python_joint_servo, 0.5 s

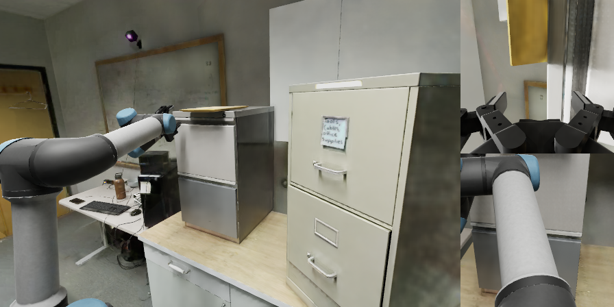R joints -160 -80 73 -19 107 -99, 656 304 666, 91 1 42, 42 0 -91, 85. Camera -183 -561 739, 81 54 -23, 54 -84 -4
arm.servo_j([-2.791, -1.391, 1.273, -0.338, 1.874, -1.719])
arm.gripper.move(0.085)

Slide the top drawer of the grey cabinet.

arm.servo_j([-2.801, -1.356, 1.242, -0.338, 1.867, -1.716])
